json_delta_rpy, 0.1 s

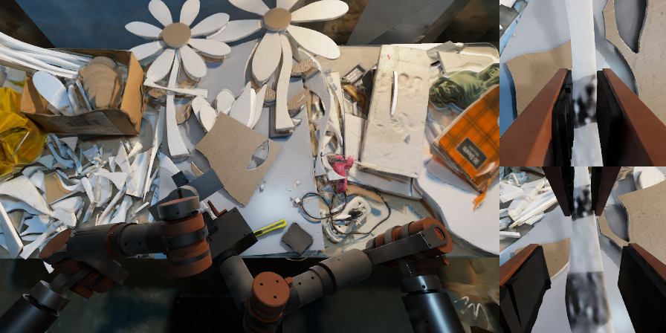R 567 34 165, 68 47 -56, 57 -82 0, 40. L 616 68 173, 25 17 -95, 57 -82 0, 12. Base. Camera 500 -75 783, 29 -1 -96, 2 -100 1

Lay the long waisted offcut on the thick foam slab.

{"right": {"grip": 0.56}, "left": {"grip": 0.11}}
